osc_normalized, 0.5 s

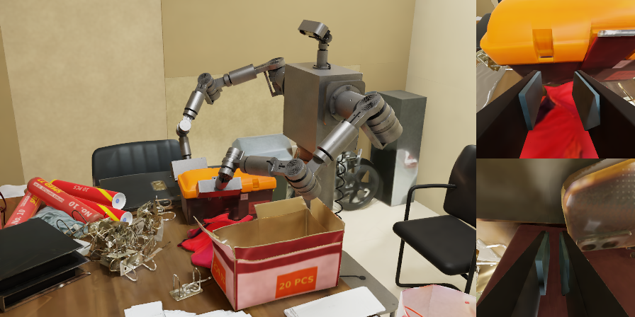R 449 -232 56, -2 53 -85, -100 -5 -1, 9. L 435 19 154, -10 -78 -62, -99 12 0, 33. Camera 942 1680 934, -32 -88 -34, -94 34 0

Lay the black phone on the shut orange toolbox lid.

[-0.102, 0.004, -0.001, 0.000, 0.000, 0.000, 0.82, 0.000, 0.000, 0.000, 0.000, 0.000, 0.000, 0.20]
